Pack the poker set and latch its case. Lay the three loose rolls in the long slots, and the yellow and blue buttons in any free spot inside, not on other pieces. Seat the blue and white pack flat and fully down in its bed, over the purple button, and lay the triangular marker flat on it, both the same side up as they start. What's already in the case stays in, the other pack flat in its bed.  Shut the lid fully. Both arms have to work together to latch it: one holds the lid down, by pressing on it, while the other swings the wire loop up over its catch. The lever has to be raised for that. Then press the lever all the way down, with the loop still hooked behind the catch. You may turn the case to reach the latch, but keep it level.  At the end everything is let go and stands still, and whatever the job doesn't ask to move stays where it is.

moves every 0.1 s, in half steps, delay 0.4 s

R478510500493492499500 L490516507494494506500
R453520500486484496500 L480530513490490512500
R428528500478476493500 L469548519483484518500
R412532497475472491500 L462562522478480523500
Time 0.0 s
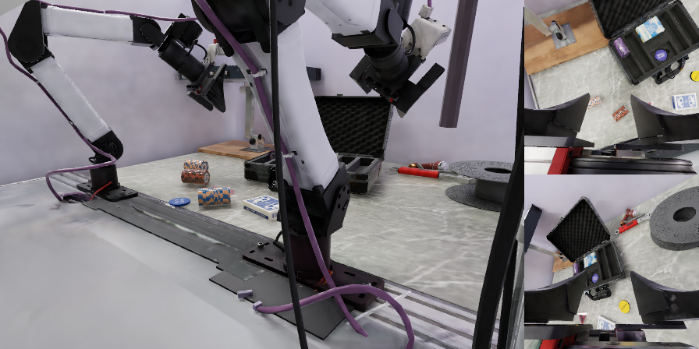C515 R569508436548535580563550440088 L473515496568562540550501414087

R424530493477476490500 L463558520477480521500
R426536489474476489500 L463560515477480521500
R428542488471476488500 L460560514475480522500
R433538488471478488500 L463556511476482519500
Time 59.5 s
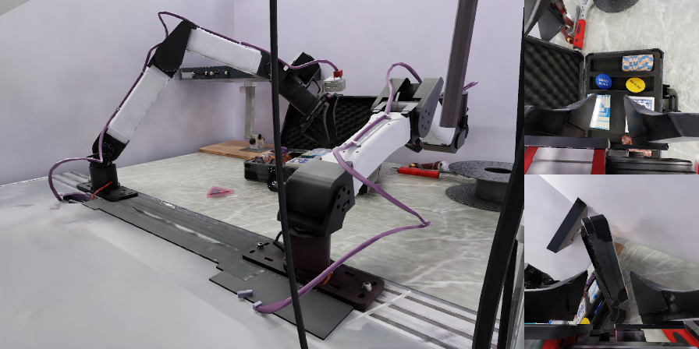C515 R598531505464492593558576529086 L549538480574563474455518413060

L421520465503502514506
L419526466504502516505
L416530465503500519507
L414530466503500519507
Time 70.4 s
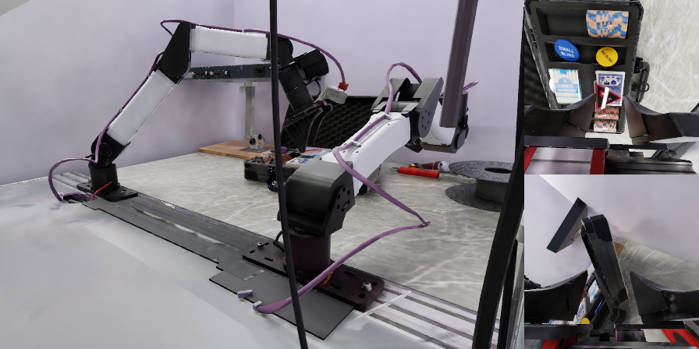C515 R598531505464492593558576529086 L534540472543588478456499410060

hold
hold
L502514499
L504526500501498502490
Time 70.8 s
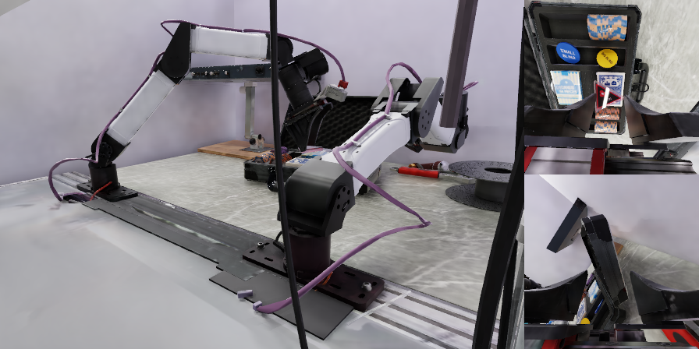C515 R598531505464492593558576529086 L534540472543587477455498411060

L506540499502496504490
L508552498502496504490
L506548499503496505490
L504536498502496504490
L504520498
L503512501
L502512499
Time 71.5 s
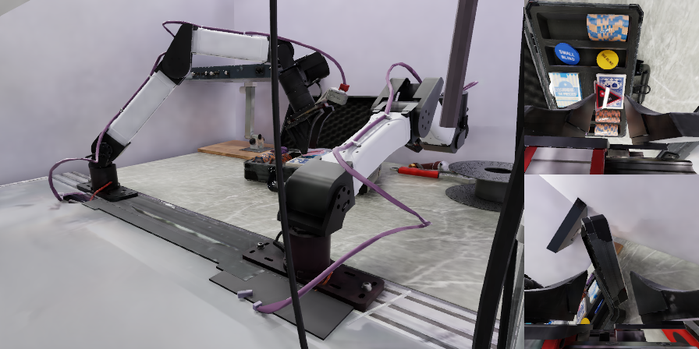C515 R598531505464492593558576529086 L535544472542588477455498411060

L499512498
L499508498503496501514
L499504503503496501514
L500500504504496500512
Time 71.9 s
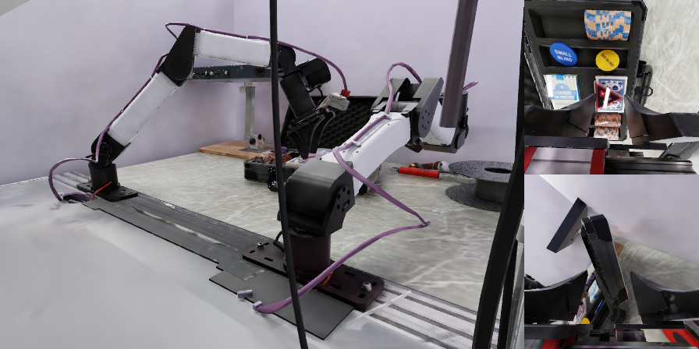C515 R598531505464492593558576529086 L535545472542588477455498411060

L499496503
L500496500
L499494498
L501490497
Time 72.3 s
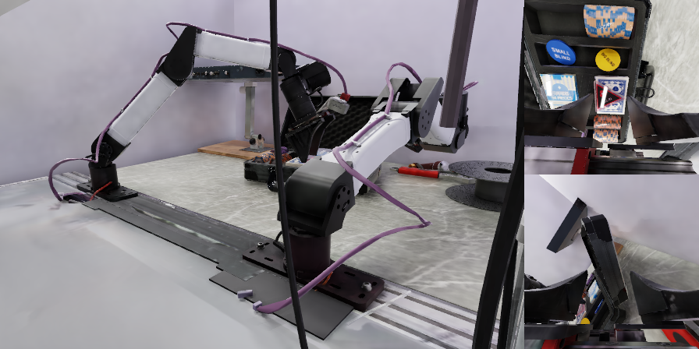C515 R598531505464492593558576529086 L535547472542588478457498410073

L500490496
L500490496
L496464497
L493436499499498498500
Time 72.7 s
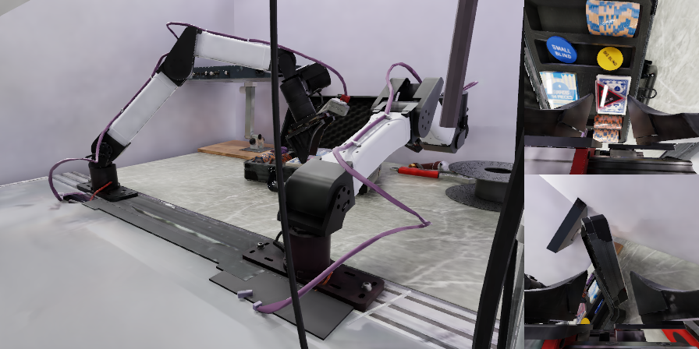C515 R598531505464492593558576529086 L535548473542588479458499409073

L466428509498490496500
L445424520499482494500
L417440528500478496500
L417452535501474493493
L425468546500472491493
L426482553500470491494
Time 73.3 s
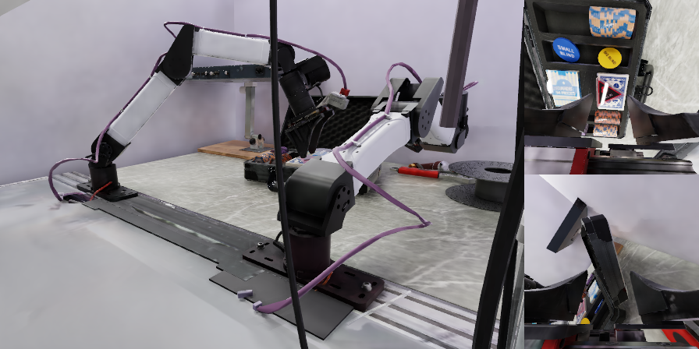C515 R598531505464492593558576529086 L533543472542588480459498409073

L452490541500476491500
L451490540500476491477
L448490539502476490477
L429492542501474493484
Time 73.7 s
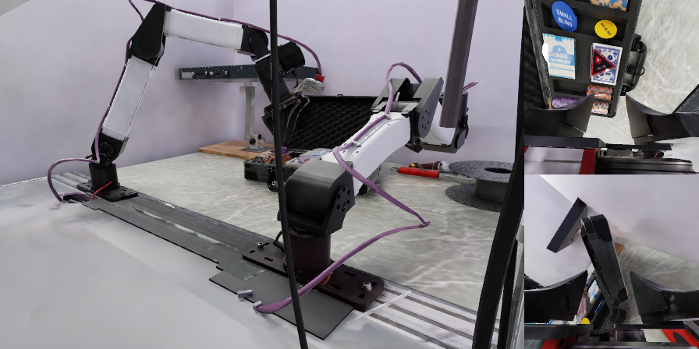C515 R598531505464492593558576529086 L516535475545588484470498405067

L446490540501478493500
L449488540502478490460
L444494539501478493460
L424504540500474496470
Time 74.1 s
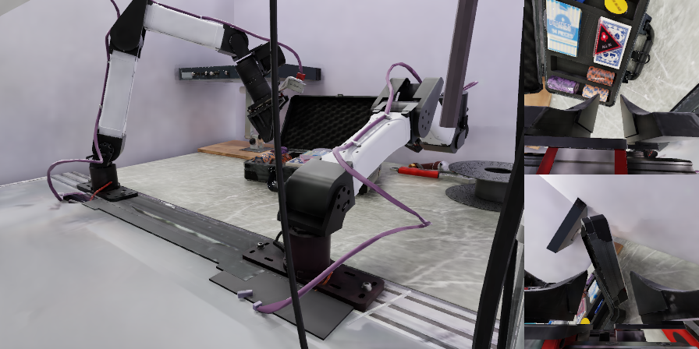C515 R598531505464492593558576529086 L505535479548587489480499402044

L443498537500478496500
L444496536501478493500
L446500535499480494500
L437508535499478498500
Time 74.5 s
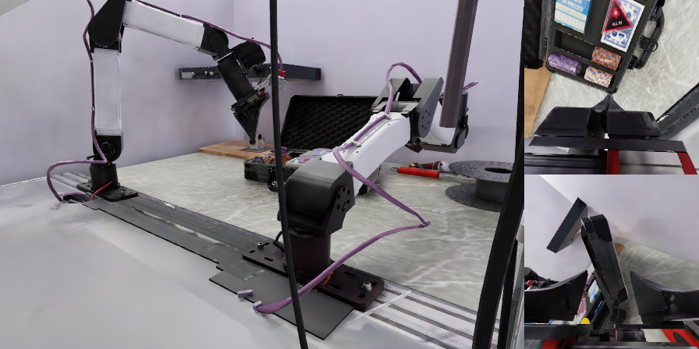C515 R598531505464492593558576529086 L494534483551586494490499400000

L444504534499480498500
L465502523499486498500
L470506520499488498500
L474508518497490499500
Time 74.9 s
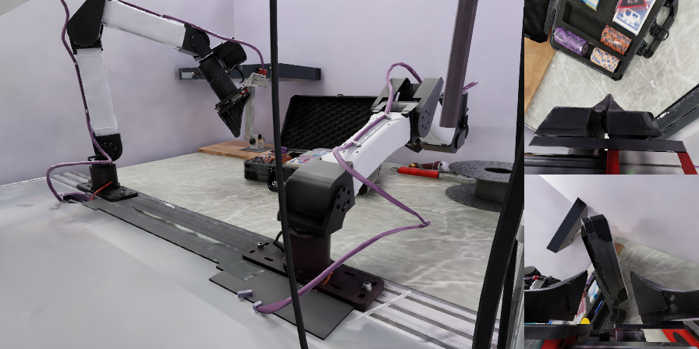C515 R598531505464492593558576529086 L484533488554584500501500400000

L474510518498490501500
L477506517497492499500
L480508513497492499500
L480508513498494501500
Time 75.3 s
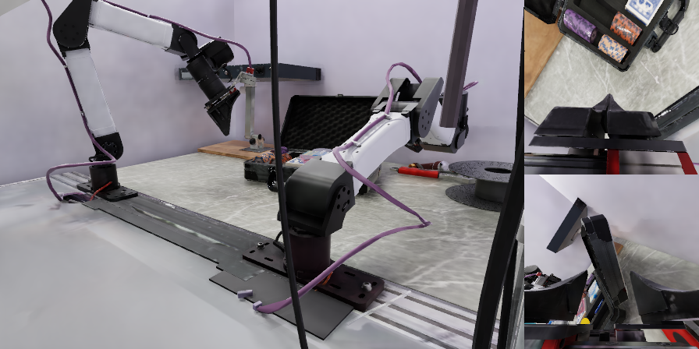C515 R598531505464492593558576529086 L479532490555583504507500400000

L481508512498494501500
L481508512497494499500
L485510510496494502500
L490510507
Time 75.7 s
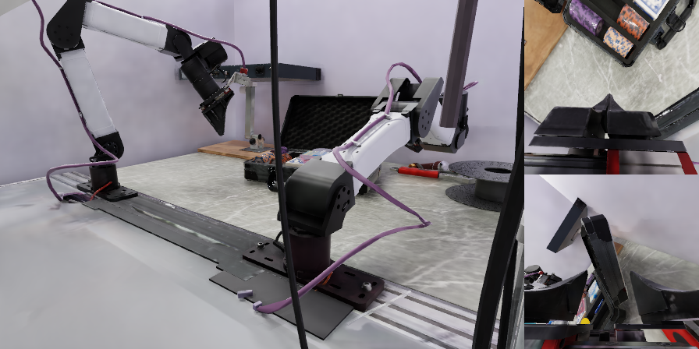C515 R598531505464492593558576529086 L476532492556583506510500401000

L497508504
L497508504
L497508504
L497508504
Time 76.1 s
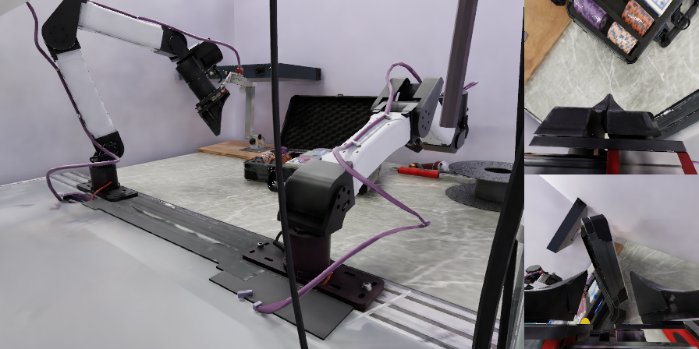C515 R598531505464492593558576529086 L473532493556582508513501401000

L497508504
L499508503
L500508500
L501506497
L501504497
hold
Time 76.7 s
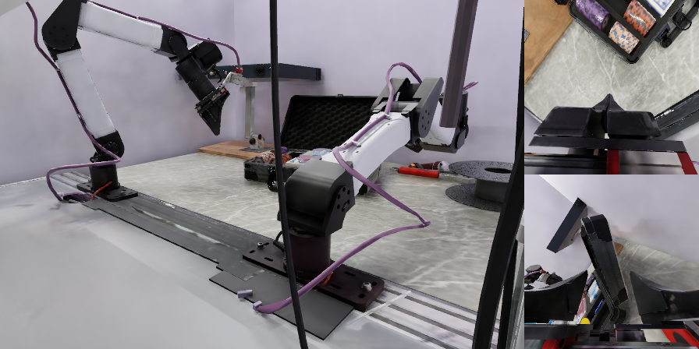C515 R598531505464492593558576529086 L473532494556582508514501401000

hold
hold
hold
R483500520501500502500 L512504485503492494500
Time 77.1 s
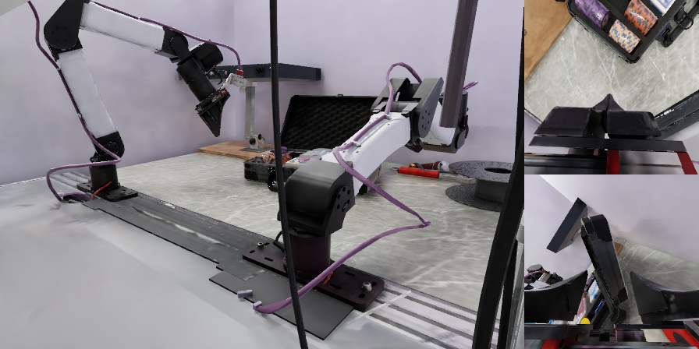C515 R598531505464492593558576529086 L473533493556583507514499401000

R468500542505500504500 L527510470508484489500
R458500558506500506500 L545514452515474481500
R448502568506500508500 L562506447523466474500
R458508554505500509500 L558492469524464472500
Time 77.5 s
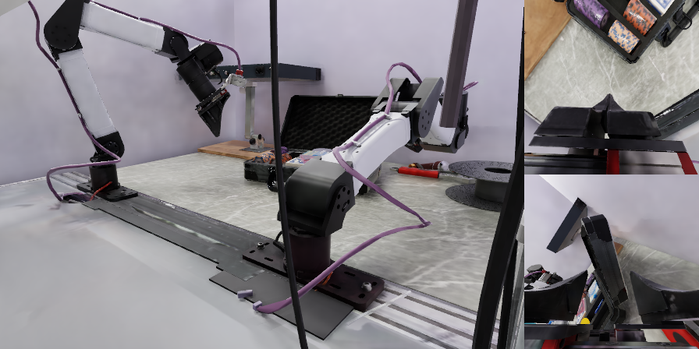C515 R598531505464492593558576529086 L473533493556583507515499401000

R481506533502504508500 L564486480523456467500
R502502512501506506500 L567488481524450465500
R515498503500508504500 L558486485522456468500
R512492498503504494500 L563492474523456467500
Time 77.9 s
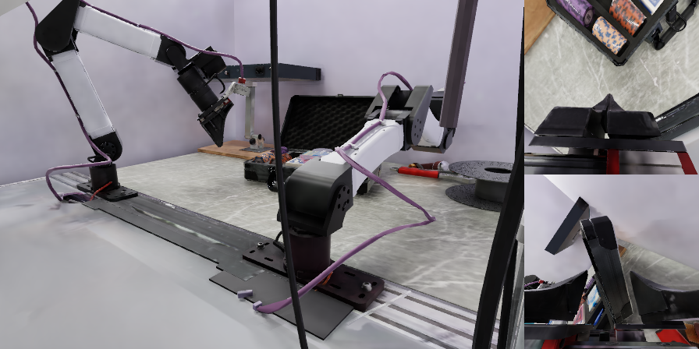C515 R591530513463488592557576533086 L477539482557582511519501402000

R508488494505500484500 L563494478523450467500
R505486493505500484500 L555494484523454470500
R499478489506496472500 L556494473523454467500
R493468486508492464500 L559486475523450463500
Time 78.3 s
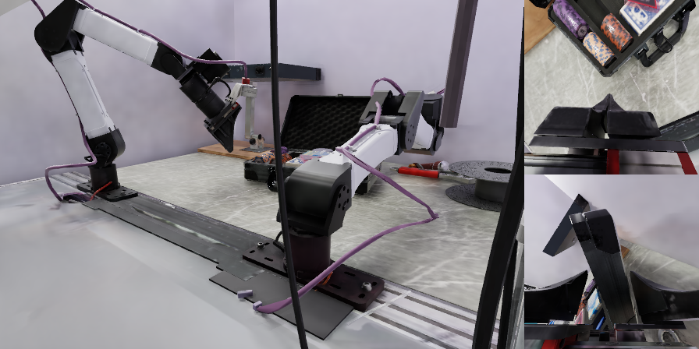C515 R587531516462487592555577533086 L485541474562573527534505406000

R492464484506492465500 L554480483522456464500
R489448479511490460500 L564474471522456461500
R488434477512488455500 L570464470523452454500
R491436478513488459500 L567458473521456457500
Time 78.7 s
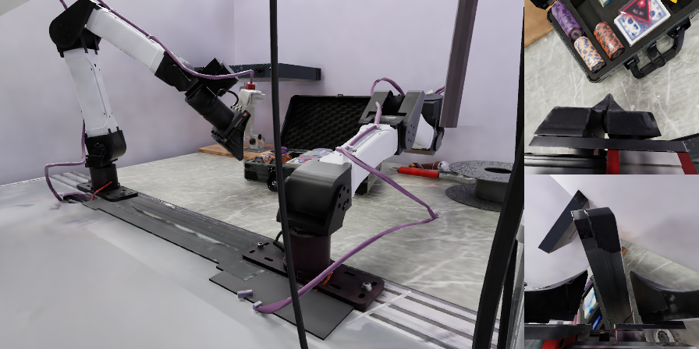C515 R587532516461489591560572535086 L491545468562567540547510412000

R490438476513488457500 L562468463523456458500
R488444473512486455500 L556470466523452458500
R488442473513486461500 L547468473524458465500
R483430468515484456500 L541476467525460466500
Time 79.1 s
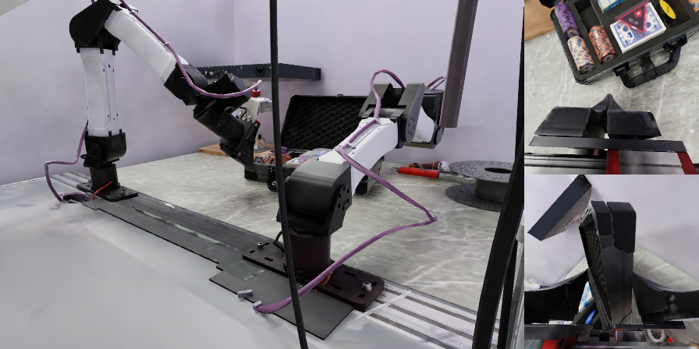C515 R585530514454493589570559541087 L500549459560557556562512422000

R479420464520480451500 L537476467528456467500
R479416464518480457500 L533472476527462470500
R472404456521476450500 L526476473529466473500
R468400452526476446500 L509476482531468477500
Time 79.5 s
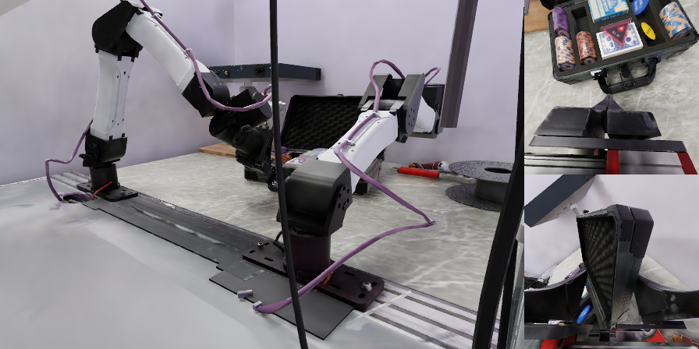C515 R585531513452498588576549543087 L508551453557547567574507433000

R462394445529474439500 L507466492530476480500
R458388443532470436500 L494464501529486487500
R455390440533470433500 L476458515527496495500
R454396438533472433500 L489448513523500492500
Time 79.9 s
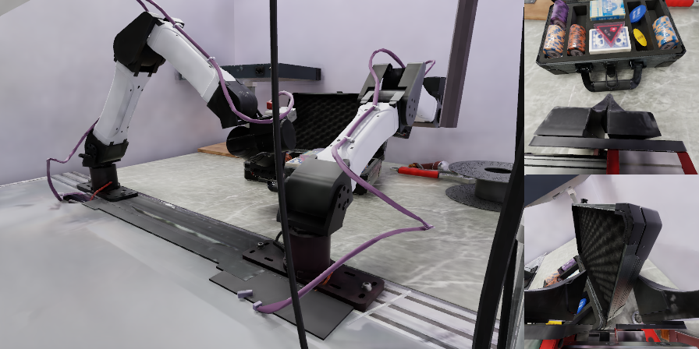C515 R585530510449506586582533547088 L517553445547538580586500449000

R449400437531474434500 L501452506520504491500
R446402436529476435500 L504454503519504492500
R442412433525476437500 L505456502517504493500
R442424433522478439500 L506462499515504494500
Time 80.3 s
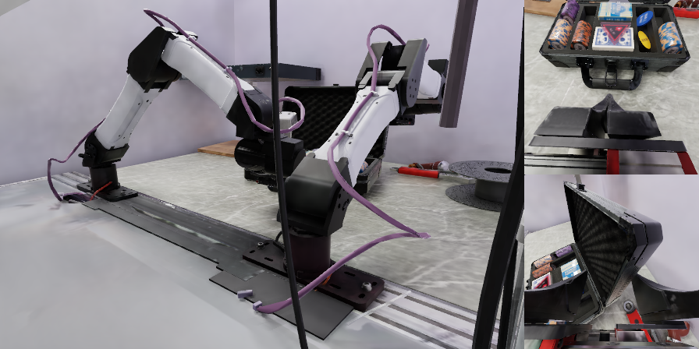C515 R584525504446515583584507553088 L516555444541534585590500456000

R442442433517480441500 L504474500512504496500
R444458432512482442500 L502488504508502498500
R444466432510484443500 L502496504
R445468434509484443500
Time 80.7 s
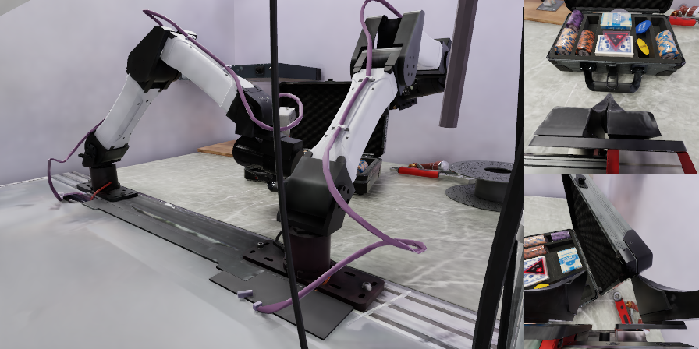C515 R582515496448524582578475557088 L516550445543528586590500456000

R444476432506484443500
R444482432505484441500
R448498428500488441500
R458512425497492443500
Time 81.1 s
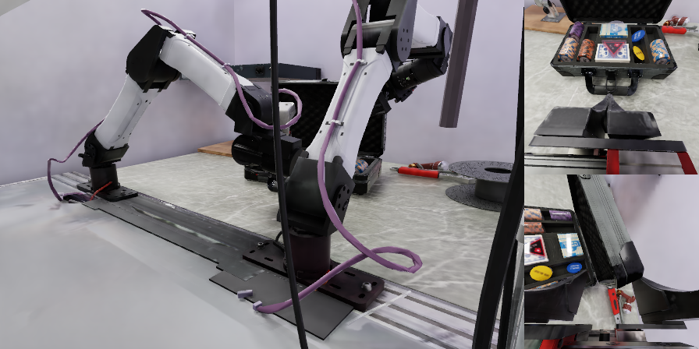C515 R579514486454537581566454559088 L516548445544524587589501455000

R465530426498496445500
R472542429501496445500
R479536448502498456500
R482538457507496458500
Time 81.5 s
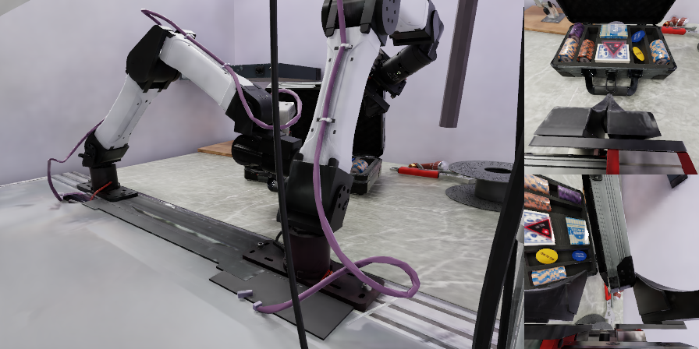C515 R572512476462548579547437562088 L516548445544524587589500455000

R482540462511496460500
R482532466514496463500
R485526472517498468500
R488520481518498475500
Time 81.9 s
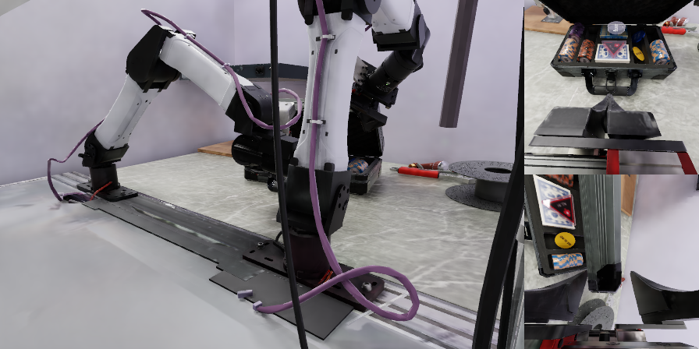C515 R567521465472558576533431565088 L516548445544524587589501455000

R496518484518498479500
R503514485517498484500
R514502488516498487500
R521492489517496489500
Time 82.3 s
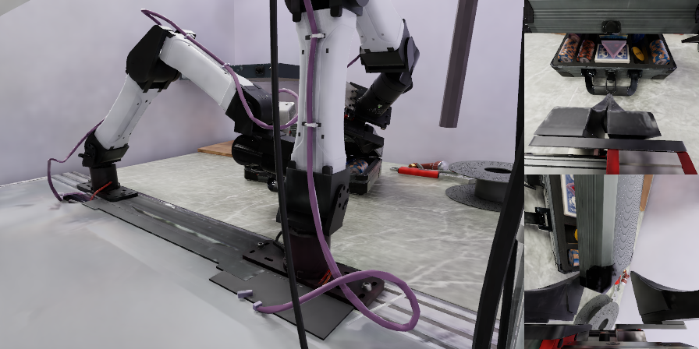C515 R564532458479561576525428565088 L517548445544524587589500455000

R530484489515498490500
R531480490516496492500
R521480498516494492500
R512480501515492494500
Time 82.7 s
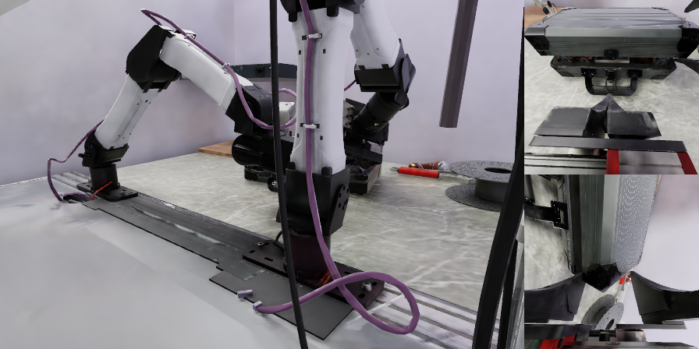C515 R563540454481562576523428565088 L517549445544524586589500455000

R504488498509492500500
R501494493506492503500
R504496491505492504500
R503498492503492505500
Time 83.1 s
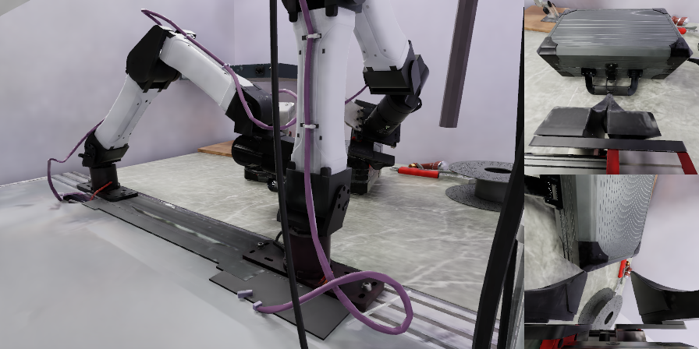C515 R570538453485560579520424561088 L516549445544524586589501455000

R503500492503492505500
R497500495502494508500
R491502496502494508500
R488502499500494509500
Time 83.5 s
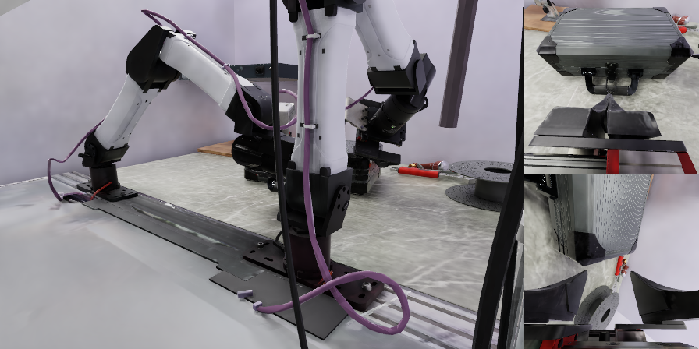C515 R572537452486558580518422560088 L516549445544525586589501455000

R487502500500494509500
R487502500500494509500
R487502500500494509500
R488502499500494509500
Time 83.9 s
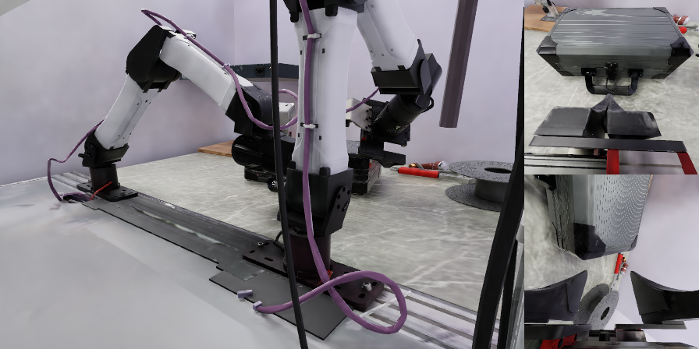C515 R574537451486558580517422560088 L516549445544525586589501455000

R493500499501496506500
R495500498
hold
hold
hold
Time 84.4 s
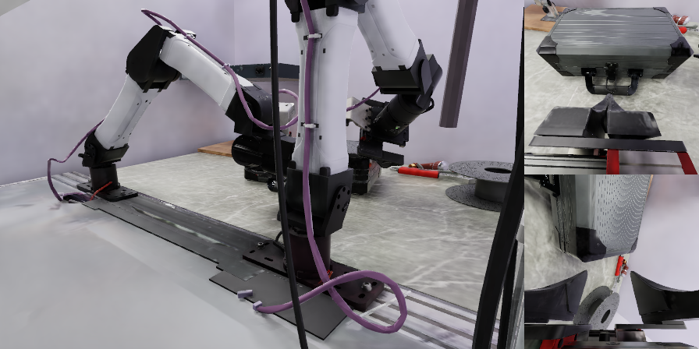C515 R572537451483558580518422560088 L516549445544525586589501455000

hold
R500478500498502501500 L501520502
R500456500495504503500 L501540502499500498500
R499446503484514508495 L504560503
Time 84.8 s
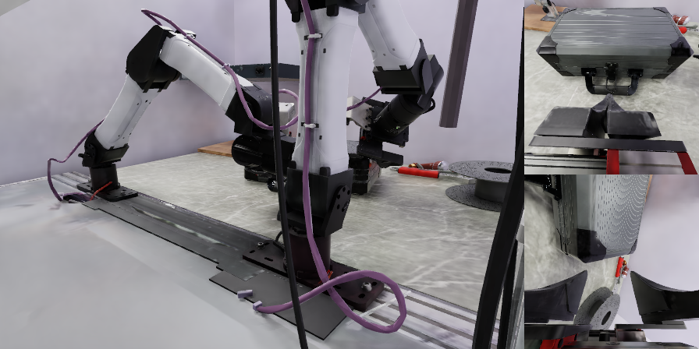C515 R572537451481557580519422560088 L516549445544525586589501455000

R496444505476522515495 L507572501498502496500
R485462506466532522479 L509560500
R476480506458538527482 L508546498
R473500505454542529460 L510530497
R478516505451544531461 L506520499
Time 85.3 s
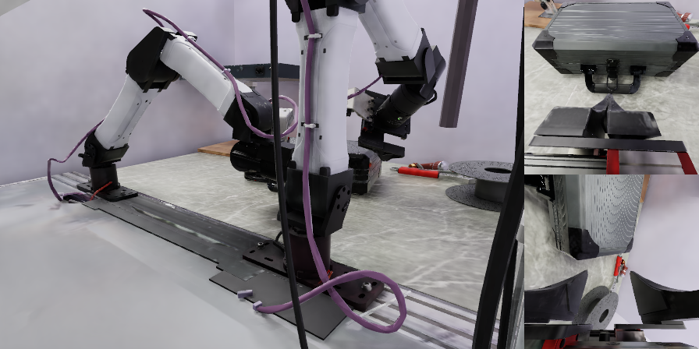C515 R573530453482559579522425562083 L516553445544525586589499454000

R481534503447546532460 L504520500
R481538503447546532470 L503520501
R480536501448546530475 L504518507
R478530500449546527486 L507512512
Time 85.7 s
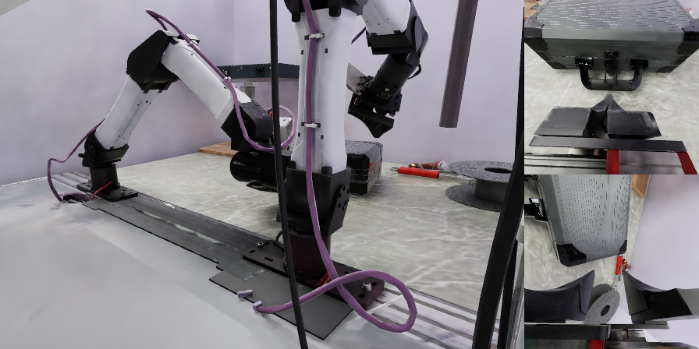C515 R568524457484568571538437568036 L517557445546525585589497454000

R478530500450546526500 L509502518
R478530500450546526500 L510500524
R474532498450546526500 L512494523
R474532498449544527500 L515488519
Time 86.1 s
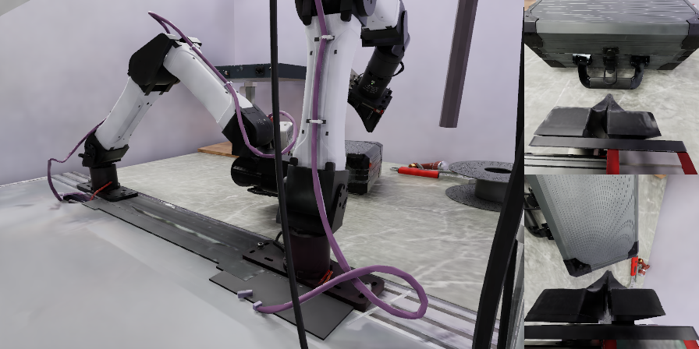C515 R565527461483579560555457572000 L517559444546525585588499453000

R474528493453540523500 L510488515
R477526490457536521500 L506488511495498496500
R481530481466526513500 L504488507494498497500
R486530478474518507500 L502488504494498497500
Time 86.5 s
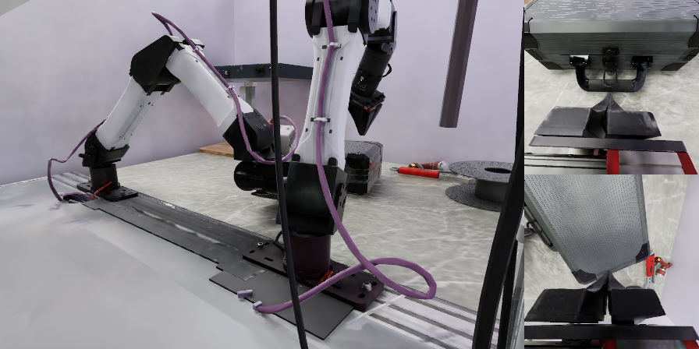C515 R562530466482587546572480567000 L518561447546523586588501453000

R492530477483512502500 L502488504494498497500
R496528484488508499500 L502488504494498497500
R497532486489506497500 L502488504494498497500
R499534489491504496500 L502490504
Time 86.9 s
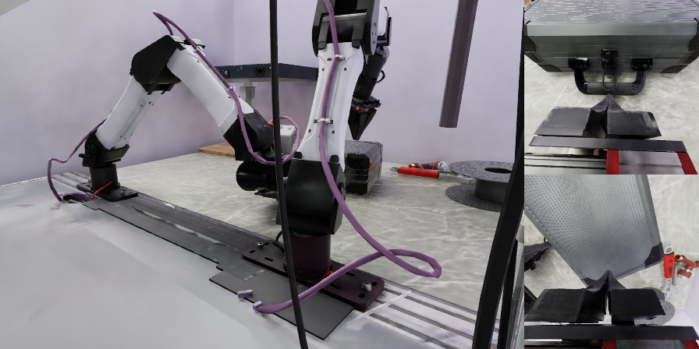C515 R560533467477591535581498558000 L519561448546523586588501453000

R502532495493504495500 L501490502
R501528497494504494500 L501490502
R501522497497504495500 L501490502
R500518496495502496500 L501490502
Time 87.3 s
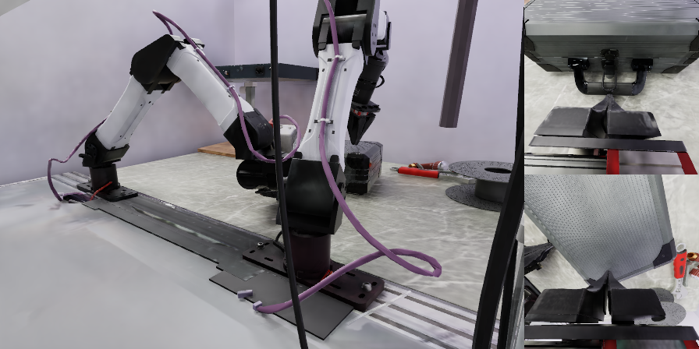C515 R559536466476592532583502556000 L519561448545525586588500453000

R500514496495502496500 L501492502
R500514496494502494500 L499492503
R500514496495502496500 L499494503
R502514495495502496500 L499496503
